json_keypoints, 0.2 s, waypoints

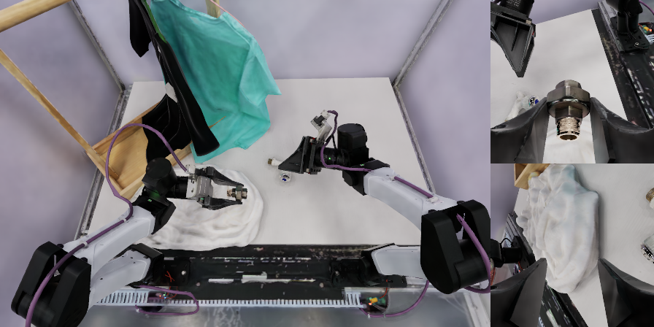R 280 -84 153, 39 84 -38, 39 -52 -76, 54. L 169 56 203, -7 -100 -1, -97 7 -23, 40. Camera -110 13 856, 49 3 -87, 1 -100 -3
{"right": {"points": [233.1, -184.4, 198.4, 265.3, -64.3, 180.8, 294.1, -102.9, 124.9]}, "left": {"points": [177.2, 175.8, 204.7, 140.4, 58.0, 196.2, 198.3, 54.0, 210.1]}}

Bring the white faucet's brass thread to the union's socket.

{"right": {"points": [305.3, -180.7, 186.2, 305.5, -66.2, 134.5, 361.0, -103.9, 103.9]}, "left": {"points": [178.0, 176.6, 204.4, 160.6, 57.5, 200.8, 180.0, 56.2, 205.5]}}
